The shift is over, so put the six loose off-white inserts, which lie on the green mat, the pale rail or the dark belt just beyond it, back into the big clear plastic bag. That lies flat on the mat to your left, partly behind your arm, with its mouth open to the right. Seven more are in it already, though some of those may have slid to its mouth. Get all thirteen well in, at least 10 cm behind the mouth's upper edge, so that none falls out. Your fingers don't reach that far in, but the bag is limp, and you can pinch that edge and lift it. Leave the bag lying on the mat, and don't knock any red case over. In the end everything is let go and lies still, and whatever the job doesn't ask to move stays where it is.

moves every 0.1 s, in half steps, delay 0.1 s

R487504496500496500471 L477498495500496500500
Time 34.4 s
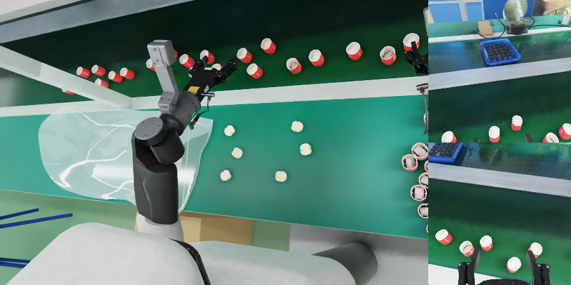C559 R512685327498559581600500503070e512678200 L404681342522556580597500474071e367676218

R472508492500492500471 L454494491498490500500
R439516483500480500482 L419490484496482501500
R411524475500470500500 L398488479496478501500
R396532468498464498500 L385488477496476501500e483490470
R391534464498464498500 L385488477496474501500e482490472
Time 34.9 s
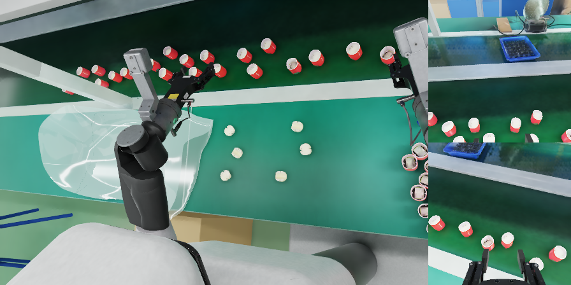C559 R498689324484559579598501519042e515677196 L387679339512558581599499486071e367675214

R392532466500464498500 L383486476496474503500
R389534465500462500500 L387486475498476500500
R389536465498462500500 L387486473498476500500
R392536466498464498500 L386488471496474501500
R392530470500464498500 L388488469496474501500e477488485
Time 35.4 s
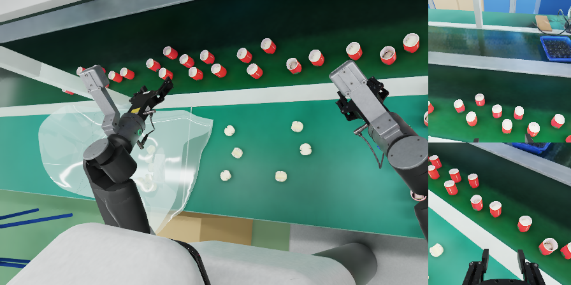C559 R469696315459559570587501550042e522674195 L358676333494560579600499508071e364674209

R392530468500462498500e522498535 L385488465498474500500e464482479
R392530470502464500500 L383490462496474503500
R394530472502464500500 L386490459496474503500
R409528474500470498500 L390490458498474500500
R426520481500476498500 L388492455498474500500
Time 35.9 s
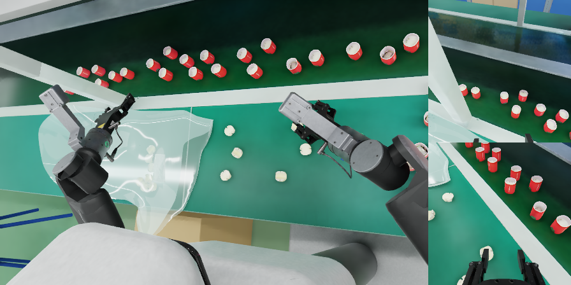C559 R442704307440559554567500575042e524674203 L331673324477562575595499531071e358670206

R458508490500486500500 L389492452496472501500e475482482
R488500500 L391492450496472501500e473480484
L391490450498474500500
L391492450498474500500
L397492451498474500500
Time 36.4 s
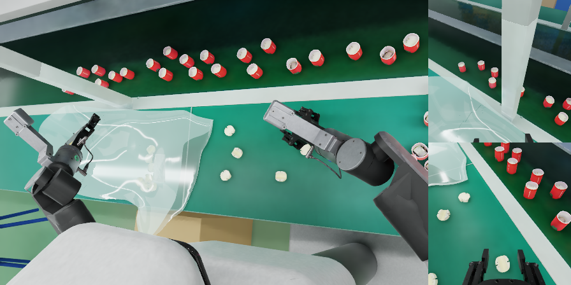C559 R435706305436559548560500580042e524675207 L303671312460564566585499552071e354667202

L404492454498476498500e472480492
L426494465498482498500e470476488
L441494473498486502500
L470498486500492502500
L489500494
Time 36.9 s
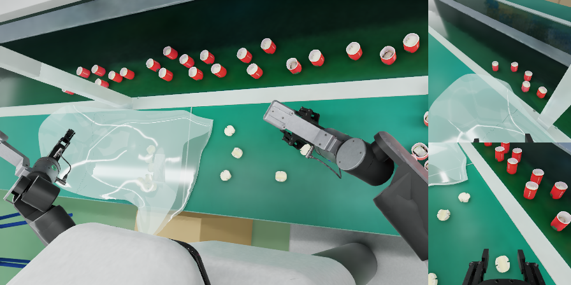C559 R435706305436559548560500580042e524675207 L285669304451565558576499565071e349664201

Le493494495
Le493494495
hold
hold
hold
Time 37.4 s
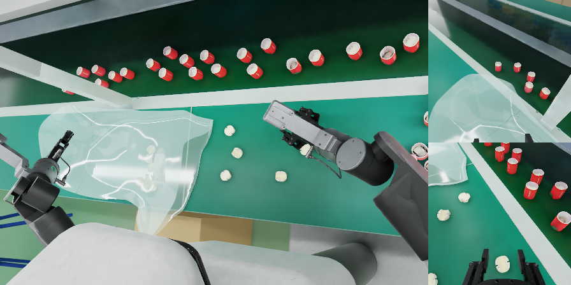C559 R435706305436559548560500580042e524675207 L284670303450564558575499566071e349663201

R500506500
R500512500
R502516500
R502518500
R502518498
R502518498
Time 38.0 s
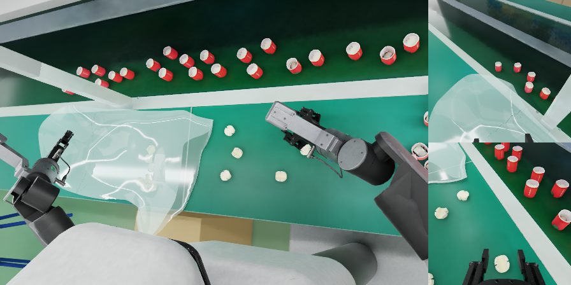C559 R435709305435559548560500580042e524675207 L284670303450564558575500566071e348663201

R502518498
R502518498
R502518498
R502516498
R502516498
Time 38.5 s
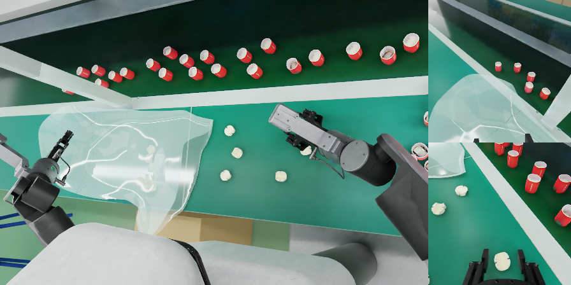C559 R435712305435559548560500580042e523675207 L284670303450564558575500566071e348663201

R502516498
R502516498
R500516498
R500516498
R500514498
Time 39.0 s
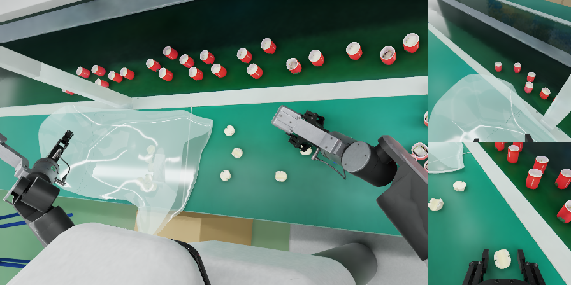C559 R435716305435559548560500580042e523675206 L284670303450564558575500566071e348663201

R502514498
R500514498
R502516498
R503520495
R500500500500500500500
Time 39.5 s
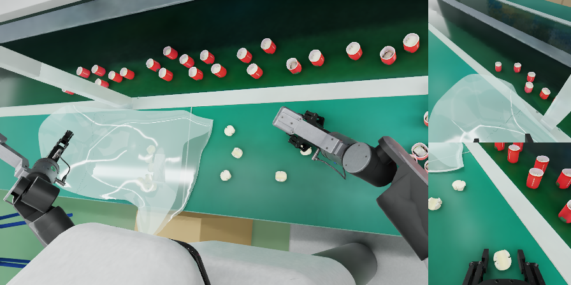C559 R434717306435558549560499580042e523675206 L284670303450564558575500566071e348663201

R500500500
hold
hold
hold
R503502495498500498473
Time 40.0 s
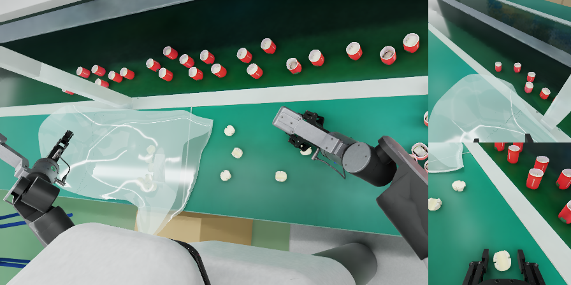C559 R434717306435558549560499580042e523675206 L284670303450564558575500566071e348663201

R507504491498500498473
R505502493498500498483
R504502497498500500492
R504502499500500500492
R504502499500502500492
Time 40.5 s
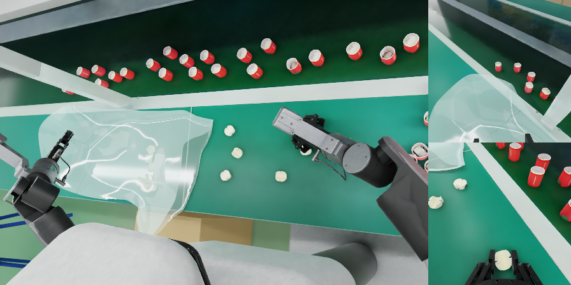C559 R435717305435559548560500580023e523675206 L284670303450564558575500566071e348663201

hold
hold
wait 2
R498476498
R494452499500498500490
R453452495502490502490
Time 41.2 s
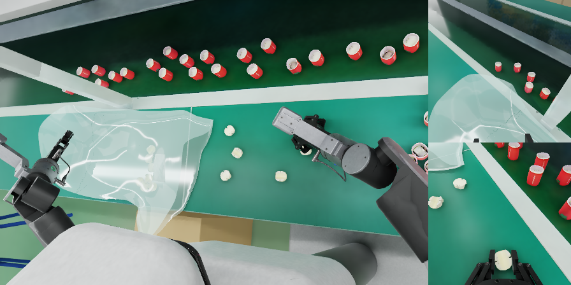C559 R435715304436560548560501580023e522676206 L284670303450564558575500566071e348663201

R420470490504484501490
R390482481503478504490
R382490480503476504490
R380492480503476504490
R380492480503476504490
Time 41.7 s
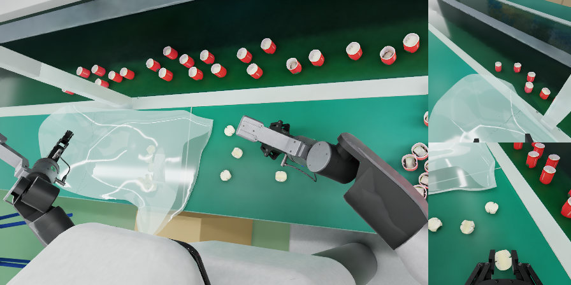C559 R413711300428558538547500588023e515677215 L284669303450564558575500566071e348663201

R378492482503476504490
R378490481503476504490
R388496483502480502490
R399502485502482502490
R413516487502488502490
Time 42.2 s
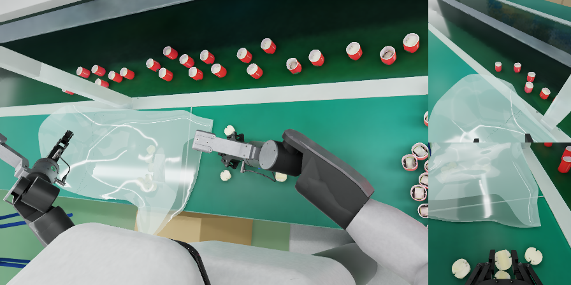C559 R385712294421557524529501596023e500678227 L284670303450564558575500566071e348663201

R426524491502492502490e457488535
R439518497e467486535
R451506510
R453494511
R453492511
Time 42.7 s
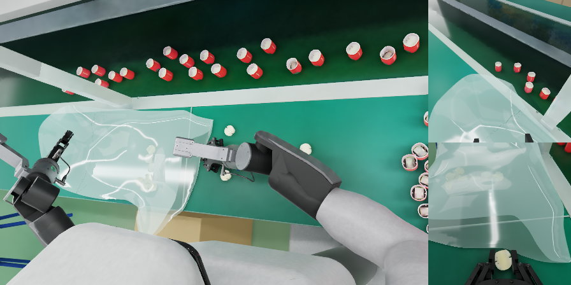C559 R369716294420557520525501597023e489675235 L284669303450564558575500566071e348663201

R463492510
R473494508e491484534
R484494504502500500514e500488528
R495496505504498499513
R496496501502498500510
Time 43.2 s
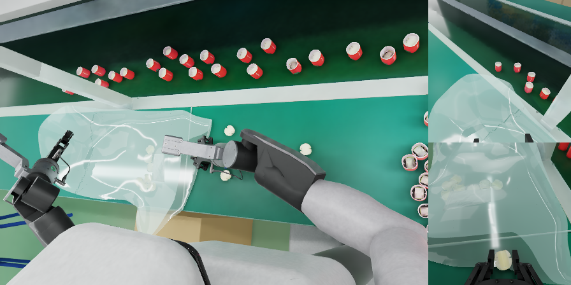C559 R363716296420556520525500597030e485672240 L284670303450564558575500566071e348663201

hold
hold
R498496500
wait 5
R521480493
R545462487
R571460485500504500506
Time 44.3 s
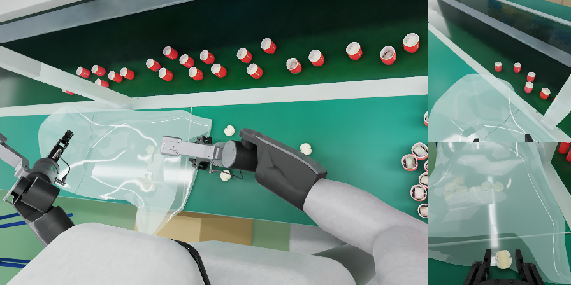C559 R366711294420556520524499597035e490673239 L284669303450564558575500566071e348663201

R583462487498506500506
R602480492498514498500e588510470
R615500500499520496500e593510459
R597512499499516494500
R570510497497512496500
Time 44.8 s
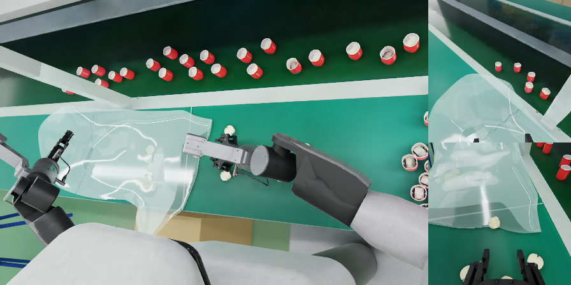C559 R388706293423558528533499594041e506676233 L284669303450564558575500566071e348663201

R534504499498506498500
R514506500
R504502499
hold
R504502501
R502502502
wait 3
R500518500
R500532498
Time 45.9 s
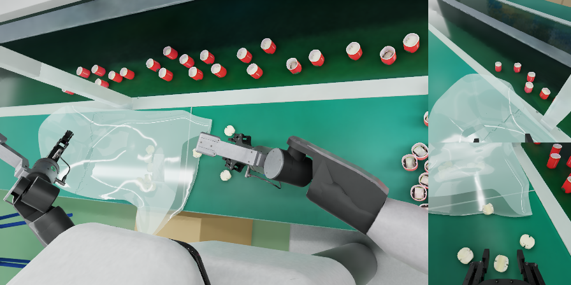C559 R394707293425559530537500593041e511676229 L284669303450564558575500566071e348663201

R501536496
R502530498
R502524500
R500520498
R500518498
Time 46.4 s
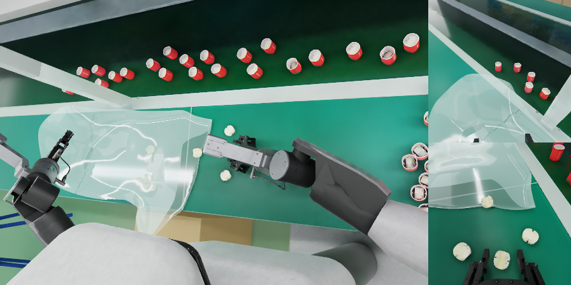C559 R394714293425559530537500593041e511676228 L284669303450564558575500566071e348663201

R500516498
R500516498
R500514498
R500508498500500500474
R500504498500500500474
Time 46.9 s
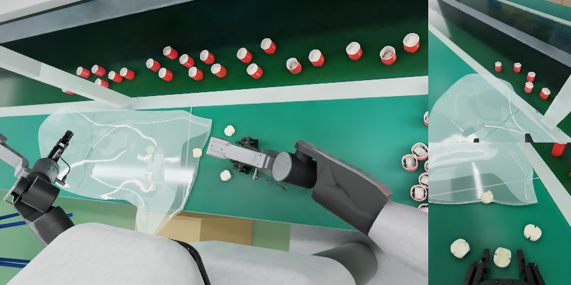C559 R394717293425559530537500593036e511676228 L284669303450564558575500566071e348663201

R500504498500500500483
R500502500500500500493
R500502500500500500493
R500502500500500500493
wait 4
R496476501500498500490
R494450501
R462452514503484504490
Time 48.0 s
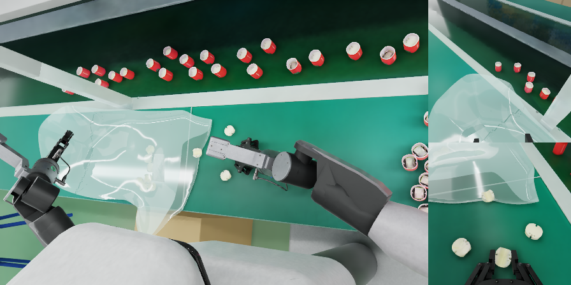C559 R394716292425560529537501593023e510676229 L284669303450564558575500566071e348663201

R431470523505470509490
R425502524505478505490
R429522513502490502490
R435516500
R445504500
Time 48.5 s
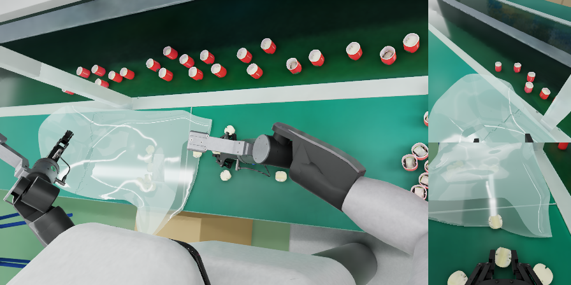C559 R379715295420557518523501597023e501673239 L284669303450564558575500566071e348663201

R449494500
R449492498
R449492500e465486524
R449490500e466484526
R452492501
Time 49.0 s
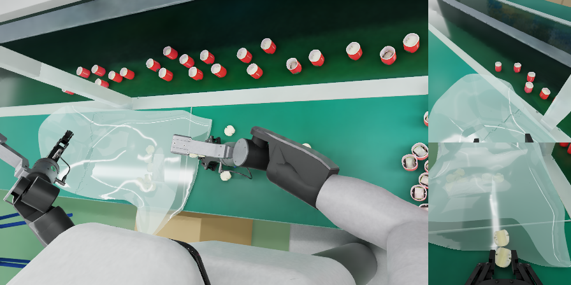C559 R368716295420557518523501597023e491672243 L284669303450564558575500566071e348663201

R449490498
R459490498
R469490499
R487494506506498499514
R497496507506496499514
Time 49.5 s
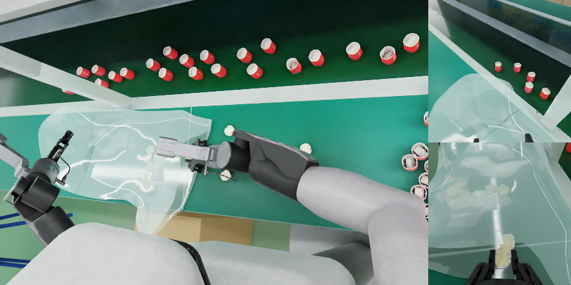C559 R359716294419556518523502597024e485667249 L284669303450564558575500566071e348663201

R498494500502498500510
R498494500
R496492499
R496492499
R496494499
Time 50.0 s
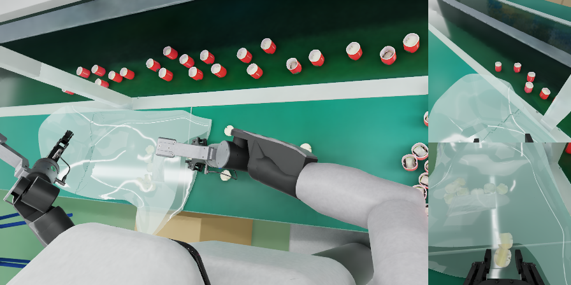C559 R359716295420557518522500598035e486666251 L284669303450564558575500566071e348663201

R498496500
hold
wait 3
R523480492
R545462487
R568460479500500500507
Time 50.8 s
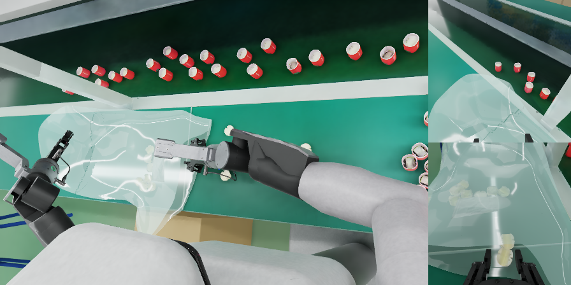C559 R361712293419556518521500598035e489666251 L284669303450564558575500566071e348663201

R578464470500498500507
R589484448497492496500
R593500435497486494500
R574508444499488496500
R556510459499492496500
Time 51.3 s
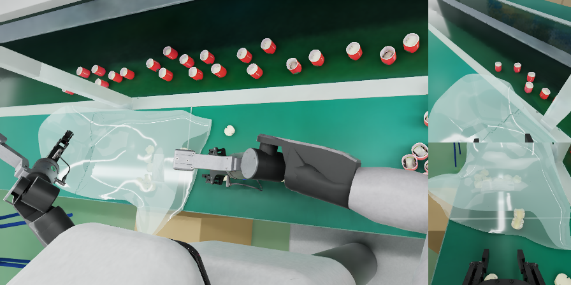C559 R380706282419558512515500599042e509667249 L284669303450564558575500566071e348663201

R529508479
R511506494
R504504499
R502504500
R502504500
R502504500
R502504500
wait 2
R502518500
R502532500
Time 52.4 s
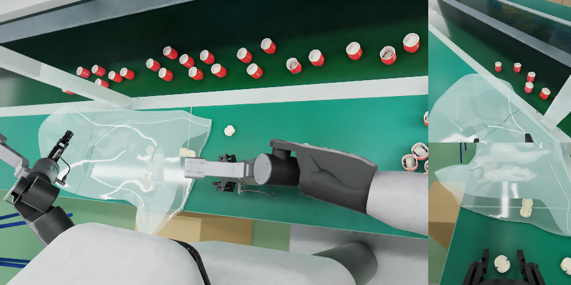C559 R385707278420559510512500599042e515667247 L284669303450564558575500566071e348663201

R502534500
R502526500
R500520500
R498516498
R498514500
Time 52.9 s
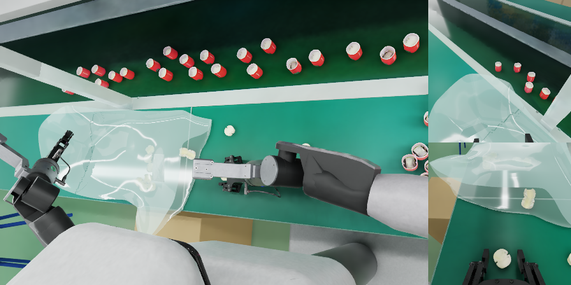C559 R386715278420559510512500599042e515668246 L284669303450564558575500566071e348663201

R496512499
R498512498
R498510498
R498504498500500500473
R498504498500500500473
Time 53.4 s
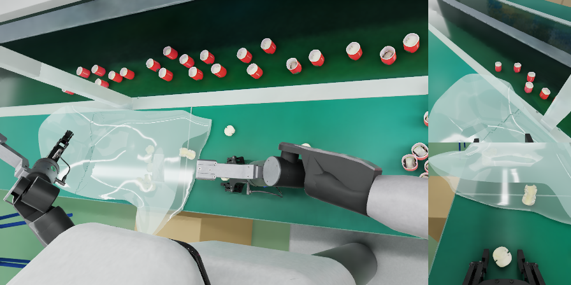C559 R386717278420559510512500599037e515668246 L284669303450564558575500566071e348663201

R500504498500500500483
R500502498500500500491
R500502498500500500491
R500502498500500500491
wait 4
R498478498
R495456497
R462452500501490504490
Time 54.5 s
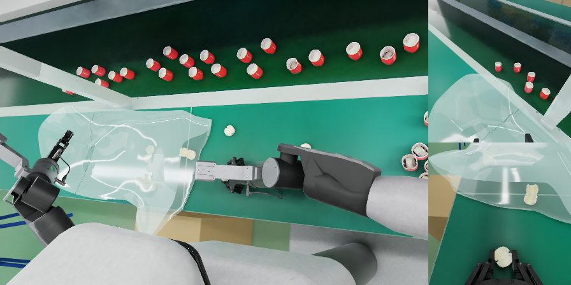C559 R385715277420560509512500599024e512668246 L284669303450564558575500566071e348663201

R432464503501482508490
R417488499501484508490
R420508490503490504490
R431518486502494502490
R439516487
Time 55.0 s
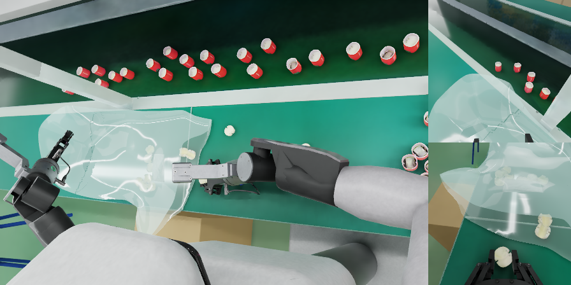C559 R368714275418557501501500600024e500667251 L284669303450564558575500566070e348663201

R449510498
R454500505
R457494511
R459492512
R467492511
